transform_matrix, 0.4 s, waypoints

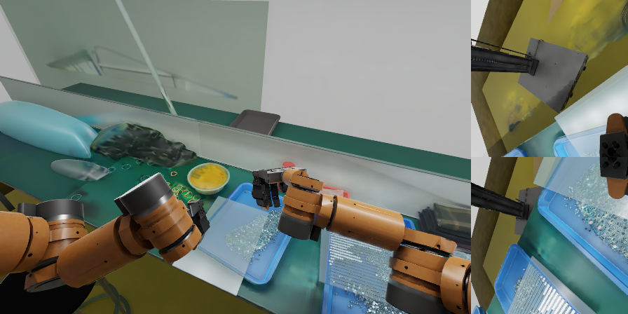R 652 -122 924, -48 12 -87, -70 55 46, 48, tips -95 -75 148, -101 -122 153, -77 -140 151, -37 -91 42, -19 -109 34. L 489 149 924, -33 -37 -87, 27 84 -47, 46, tips -95 75 148, -101 122 151, -76 139 150, -37 91 42, -18 109 35. Base. Camera 93 2 1553, 81 0 -59, 0 -100 0
right matrix: -0.533 -0.697 -0.479 0.652 -0.827 0.548 0.122 -0.122 0.177 0.462 -0.869 0.924; gripper: 0.048; thumb: -0.095 -0.075 0.148; index: -0.101 -0.122 0.153; middle: -0.077 -0.140 0.151; ring: -0.037 -0.091 0.042; little: -0.019 -0.109 0.034
left matrix: -0.905 0.270 -0.328 0.489 0.387 0.842 -0.375 0.149 0.176 -0.466 -0.867 0.924; gripper: 0.046; thumb: -0.095 0.075 0.148; index: -0.101 0.122 0.151; middle: -0.076 0.139 0.150; ring: -0.037 0.091 0.042; little: -0.018 0.109 0.035
base: 0.000 0.000 0.000

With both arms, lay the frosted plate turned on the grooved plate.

right matrix: -0.543 -0.694 -0.473 0.652 -0.822 0.554 0.131 -0.122 0.171 0.460 -0.871 0.923; gripper: 0.046; ring: -0.038 -0.091 0.042
left matrix: -0.905 0.271 -0.328 0.489 0.388 0.843 -0.373 0.149 0.175 -0.465 -0.868 0.924; thumb: -0.095 0.074 0.149; index: -0.100 0.121 0.151; middle: -0.076 0.138 0.149; little: -0.019 0.109 0.034
base: 0.020 -0.004 0.028
